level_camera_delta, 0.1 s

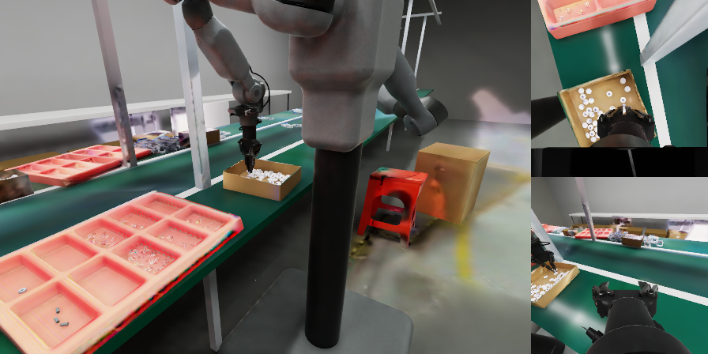R 195 220 1303, -80 58 16, 21 1 98, 89. L -60 336 954, -1 100 0, -70 -1 71, 10. Camera 379, 0 36 93, 100 1 0

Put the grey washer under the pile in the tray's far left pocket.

L502452499500500500490
